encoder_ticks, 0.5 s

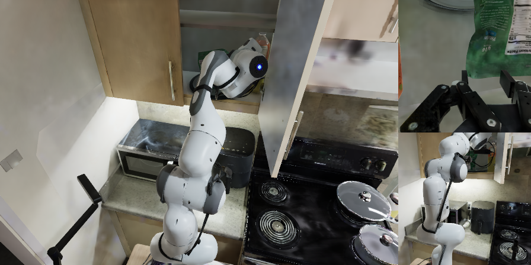R joints 9 -10 -21 -80 45 131 -47, 634 -60 852, 89 38 -24, -39 92 0, 50. Camera -416 -141 1236, 77 15 -62, 19 -98 0
2155,1934,1803,1142,2564,3542,1518,50

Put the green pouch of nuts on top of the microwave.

2166,2021,1791,1202,2640,3564,1477,46
